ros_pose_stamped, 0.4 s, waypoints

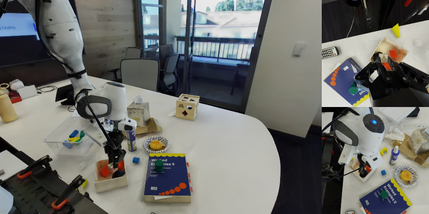R 372 -86 104, -21 2 -98, 22 98 -2, 31. Camera 9 -546 638, 77 46 -44, 51 -86 -2
pose: {position: {x: 0.3718, y: -0.0861, z: 0.1043}, orientation: {x: -0.111, y: -0.988, z: 0.000, w: 0.106}}
gripper: {position: 0.0309}

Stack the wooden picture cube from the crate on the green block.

pose: {position: {x: 0.4758, y: -0.2223, z: 0.1676}, orientation: {x: -0.109, y: -0.988, z: -0.012, w: 0.113}}
gripper: {position: 0.0000}
